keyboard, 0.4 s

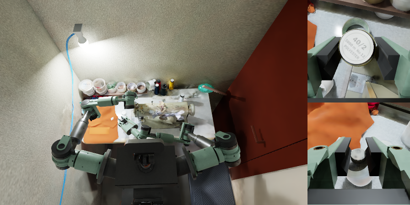R -277 1340 572, -57 50 65, 75 -1 67, 18. L -199 1248 708, -12 91 40, 96 1 28, 39. Camera 1428, -1 88 48, 100 1 0

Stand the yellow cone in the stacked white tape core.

R> a1 s1 x6 L> a3 r2 s2 x7
